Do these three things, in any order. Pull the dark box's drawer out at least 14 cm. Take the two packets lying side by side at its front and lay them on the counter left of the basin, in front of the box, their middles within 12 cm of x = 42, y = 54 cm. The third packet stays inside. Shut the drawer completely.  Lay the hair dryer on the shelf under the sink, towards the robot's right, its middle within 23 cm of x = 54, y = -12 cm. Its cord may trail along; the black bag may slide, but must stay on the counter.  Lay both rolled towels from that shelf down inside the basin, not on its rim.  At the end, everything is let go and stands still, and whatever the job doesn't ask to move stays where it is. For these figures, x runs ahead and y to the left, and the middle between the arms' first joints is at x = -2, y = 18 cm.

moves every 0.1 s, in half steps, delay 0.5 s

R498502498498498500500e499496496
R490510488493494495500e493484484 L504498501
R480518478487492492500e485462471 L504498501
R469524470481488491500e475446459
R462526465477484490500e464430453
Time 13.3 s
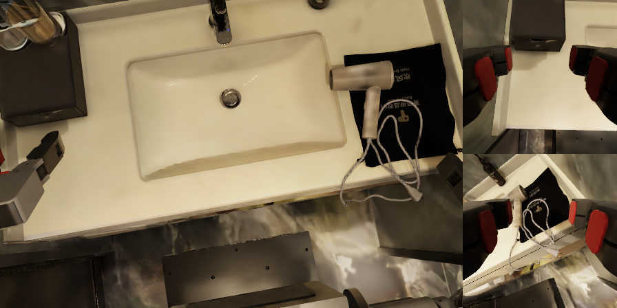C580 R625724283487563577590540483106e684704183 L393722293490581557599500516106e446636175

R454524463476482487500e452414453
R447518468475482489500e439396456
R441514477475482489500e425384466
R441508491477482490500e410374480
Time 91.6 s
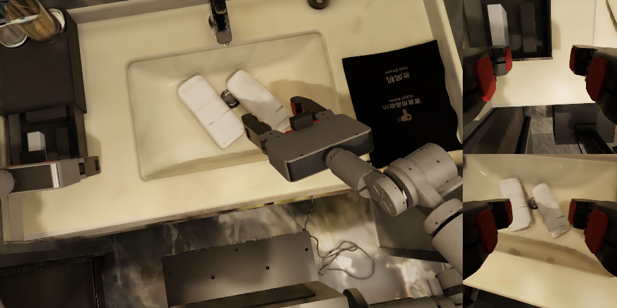C580 R525750320471582550592509537106e600628220 L404745289497597524600501509106e434634200

L485494518
L497498504
hold
hold
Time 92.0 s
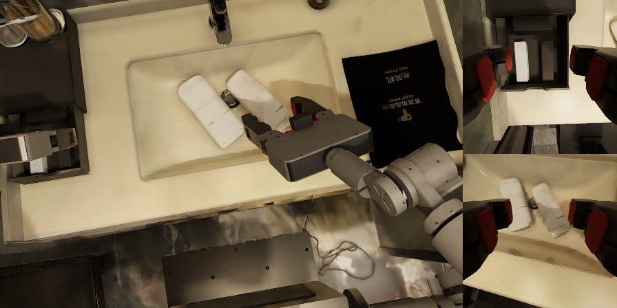C580 R525750320471582550592509537106e600628220 L390740303495595530599502510106e427635206

L499512494496498499500
L501526486494496499500
L502544476488496498492
L502556468484496497492
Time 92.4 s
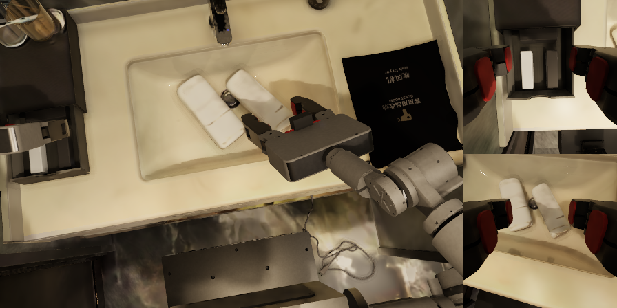C580 R525750320471582550592509537106e600628220 L389739305495595531600502509106e424636209

L500558478490498498505
L500556488496500499506
L499552496e515512517
L500550500e515512517
L502538502500500500509
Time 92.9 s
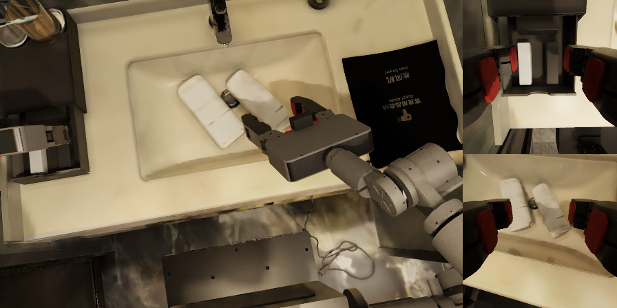C580 R525750320471582550592509537106e600628220 L390747300497597523599501512097e424637212

L500526502
L502524498
L500520500
L498512500500500500463
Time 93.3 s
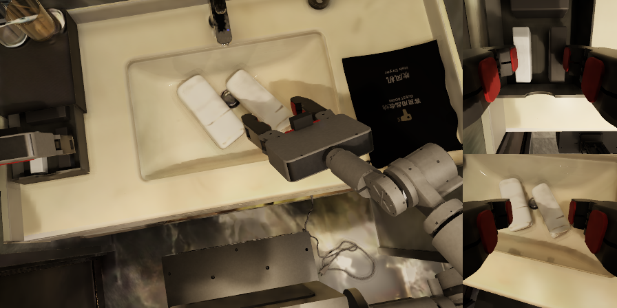C580 R525750320471582550592509537106e600628220 L389757299496598522599501512094e425638215

L498506500500500500463
L498504500500500500489
L498502500500500500487
L498498500500500500505
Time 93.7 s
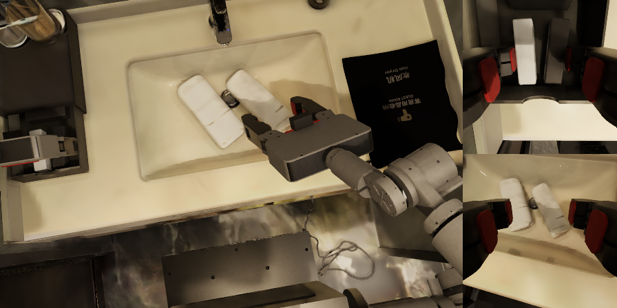C580 R525750320471582550592509537106e600628220 L389764299496598521599501513098e426640217

L498494500
L498488500
L498482500500500500513
L500472498500500500496
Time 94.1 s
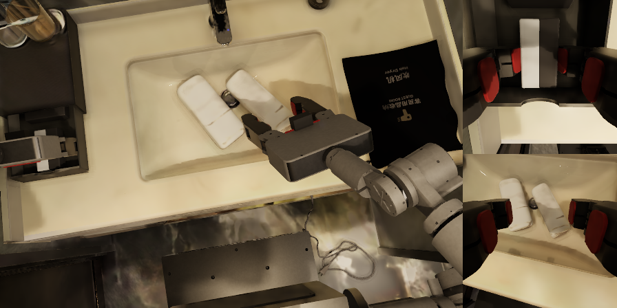C580 R525750320471582550592509537106e600628220 L389765299496598521599501512046e426640217

L500464500
L500454500500500500495
L502448500
L502446500500500500483
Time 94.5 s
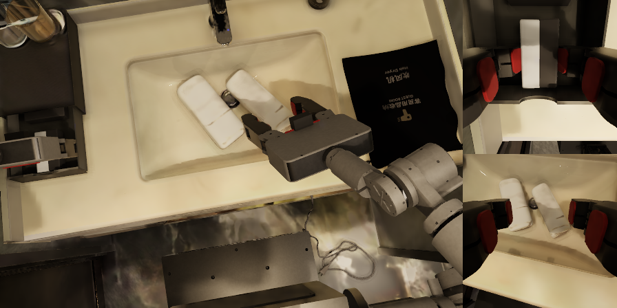C580 R525750320471582550592509537106e600628220 L389764298497598520599501512044e426639216

L502444498500498500483
L502458498500498500483
L502474500
L502486500
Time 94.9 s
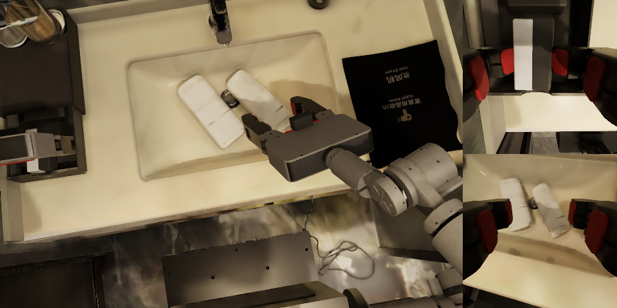C580 R525750320471582550592509537106e600628220 L390756298497598521599501512031e426639215

hold
hold
hold
hold
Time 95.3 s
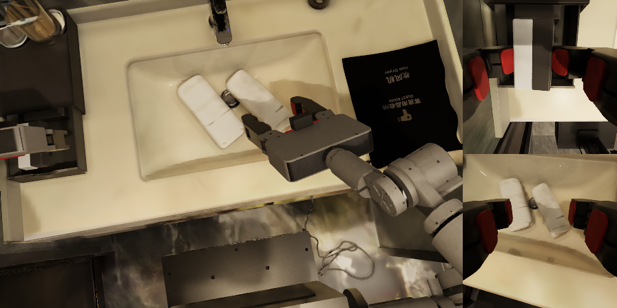C580 R525750320471582550592509537106e600628220 L390745299497598521599501512030e425638214

L511500486
L519500471500502500490
L536500446500504500490
L552500428
L560496417500504502490
L560496413500506502490
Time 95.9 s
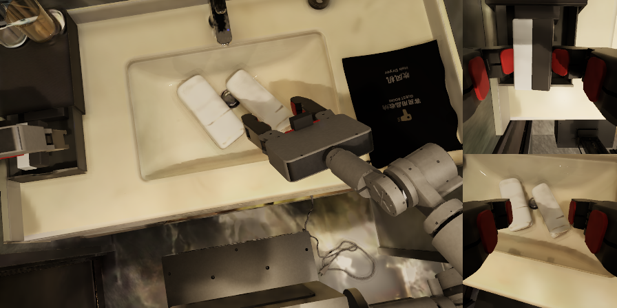C580 R525750320471582550592509537106e600628220 L390744298496598521599501513030e427637211

L552506426
L543514441
L526536466502502500490e507496452
L513558486e488492476
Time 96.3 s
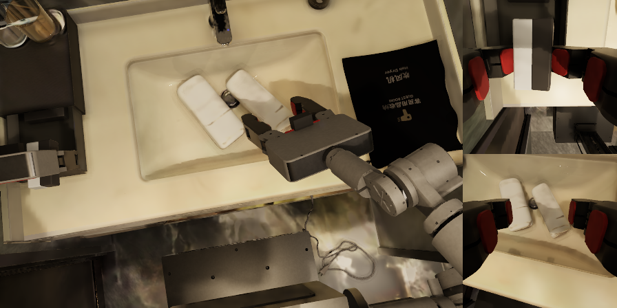C580 R525750320471582550592509537106e600628220 L400744283497598521599501511030e435635200

L505566495
L502568498
L502552500
L502536502e481492507
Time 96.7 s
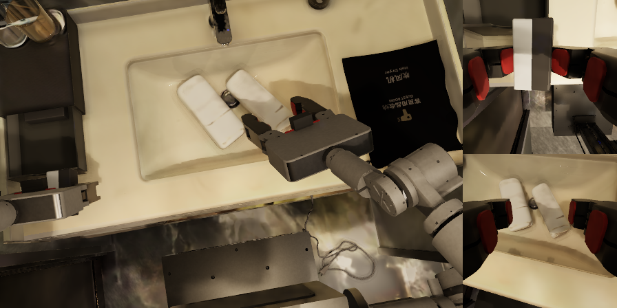C580 R525750320471582550592509537106e600628220 L410748270497598521600501508029e443635187

L502528500e475490504
L500522500
L498512502
hold
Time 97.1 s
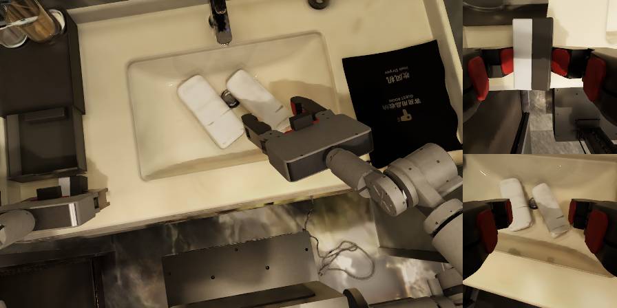C580 R525750320471582550592509537106e600628220 L411762268497598520600501509029e442634185

hold
hold
hold
L500498500500500500538
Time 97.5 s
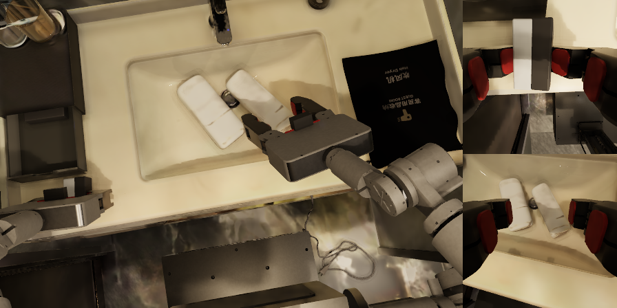C580 R525750320471582550592509537106e600628220 L411766269497598521600501508029e440633186

L500498500500500500538
L500496500500500500540
L500492498500500500538
L500486500500500500540
L500482500500500500520e491496492
L494476509500502500539e484494499
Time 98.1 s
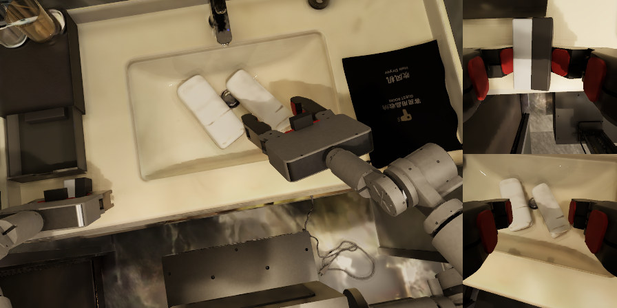C580 R525750320471582550592509537106e600628220 L411766269497598521600501509061e440633187

L487472516500504500505
L486472522
L487476526
L491488529
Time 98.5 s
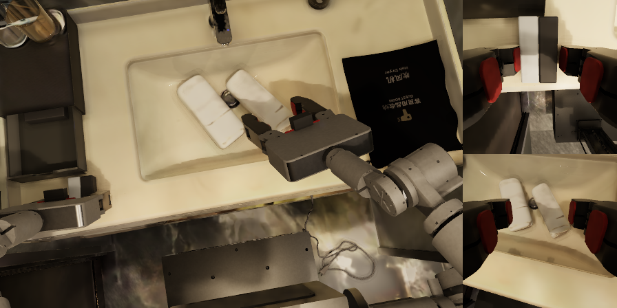C580 R525750320471582550592509537106e600628220 L411764269497598521600501508103e439633186

L495498528
L494500531
L496500536
L492500553
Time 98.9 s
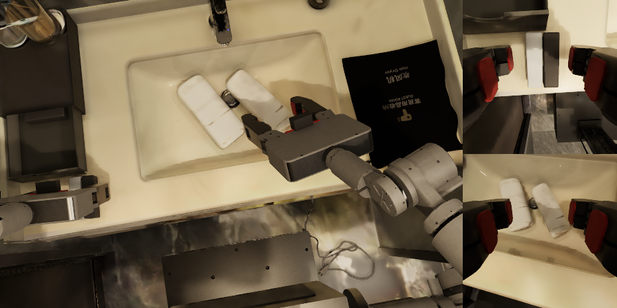C580 R525750320471582550592509537106e600628220 L409759273498598521600501506106e436632188

L490502567
L489502571
L489502571
L489502571e489530573
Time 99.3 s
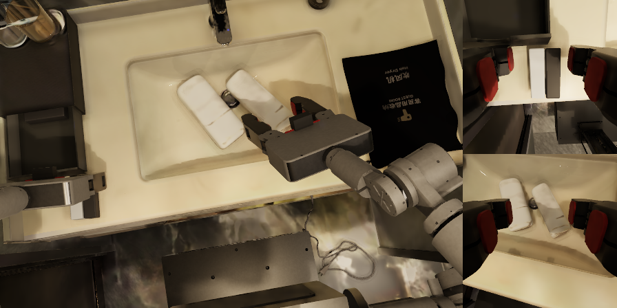C580 R525750320471582550592509537106e600628220 L407758281497598521600501506106e434633196

L489504571e491536574
L490504567
L491502563
L494502544
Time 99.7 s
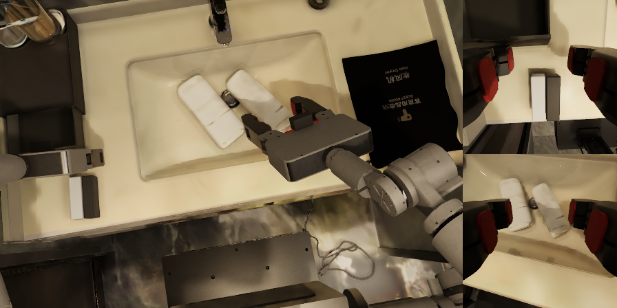C580 R525750320471582550592509537106e600628220 L405758296497598521600501506106e430637209

L495504526
L499502516
L500500512e505516517
L498500512e507516518
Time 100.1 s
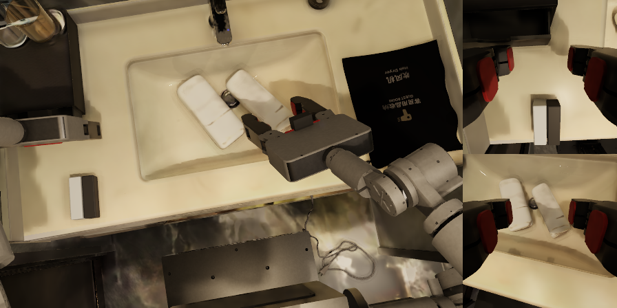C580 R525750320471582550592509537106e600628220 L402758312497598521600501507106e427643221

L498500512
L499500506
hold
hold
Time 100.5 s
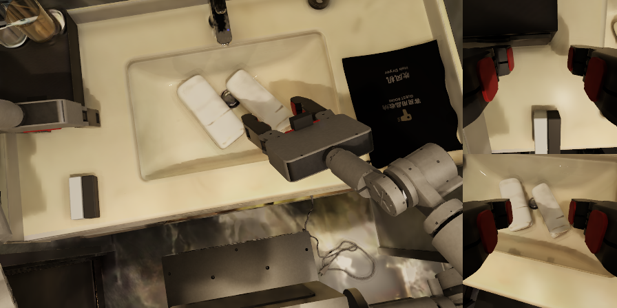C580 R525750320471582550592509537106e600628220 L401758316498598521600501507106e425646227

hold
L502494486
L505490472
L508482455
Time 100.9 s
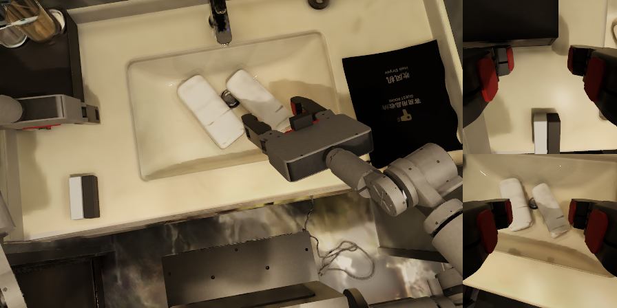C580 R525750320471582550592509537106e600628220 L401758317498598521600501507106e425648228

L509476439502500500500
L506452442514500502500
L503434450526500505500
L500426457530498503500
L499422461532498504500
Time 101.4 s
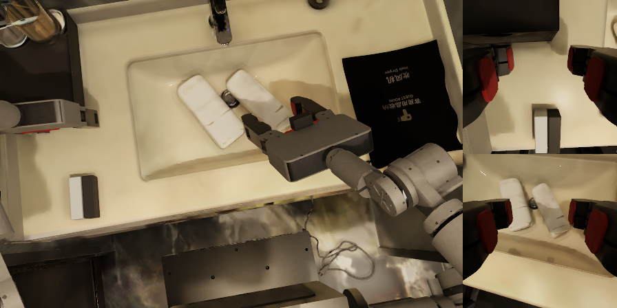C580 R525750320471582550592509537106e600628220 L402756312498598521600501507106e428644222

L499440473524498504500
L499458484516498503500
L499480492508500501500e491494458
L500494498e485492481
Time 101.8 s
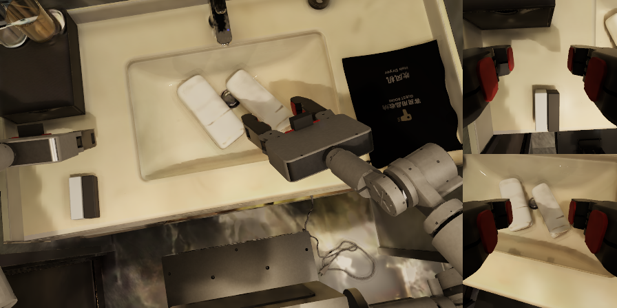C580 R525750320471582550592509537106e600628220 L403745300496594535600502507106e436636201

hold
hold
hold
hold
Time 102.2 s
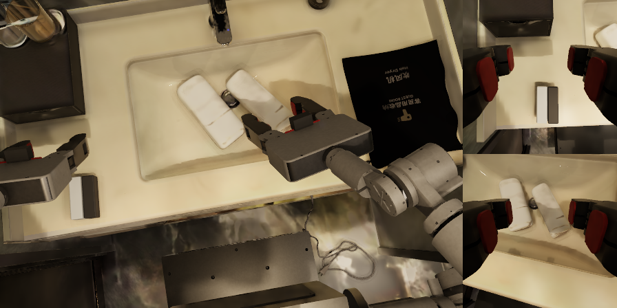C580 R525750320471582550592509537106e600628220 L403735296494589546600503509106e441634184

hold
hold
hold
hold
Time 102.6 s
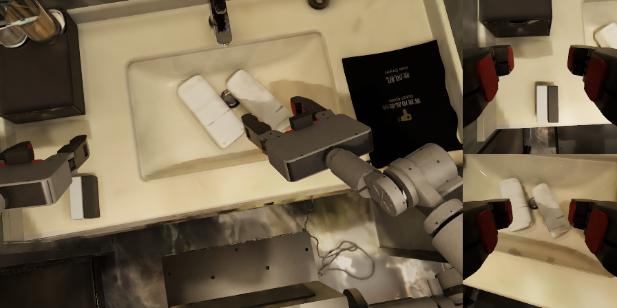C580 R525750320471582550592509537106e600628220 L403735295494588546600503508106e440633181

hold
hold
hold
hold
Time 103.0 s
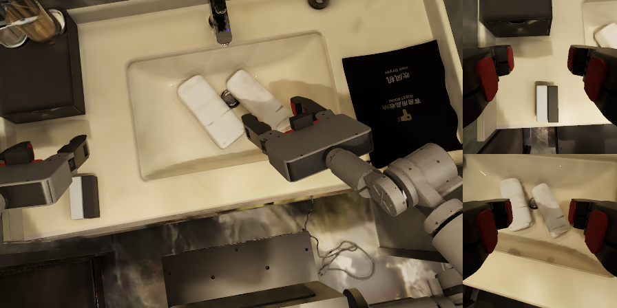C580 R525750320471582550592509537106e600628220 L403735295494588546600503508106e440633181

hold
hold
hold
hold
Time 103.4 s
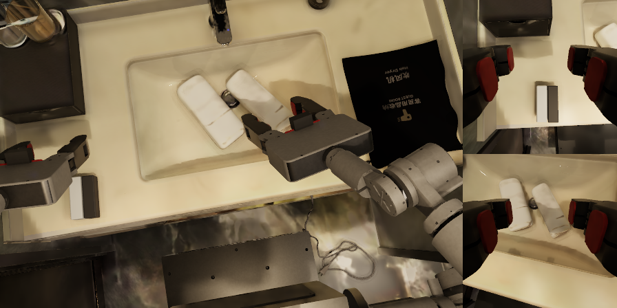C580 R525750320471582550592509537106e600628220 L403735295494588546600503508106e440633181

done
